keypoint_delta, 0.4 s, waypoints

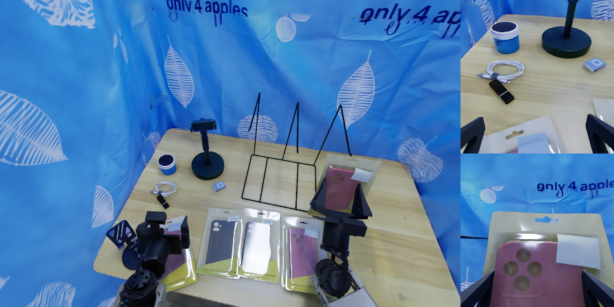R 271 469 306, 18 -52 83, 98 -1 -22, 76. L -174 624 289, 4 37 93, 100 -1 -4, 89. Base. Camera 708, 0 75 66, 100 0 0

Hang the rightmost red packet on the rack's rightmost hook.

R501501506540499491459500509 L500500500 B500501500
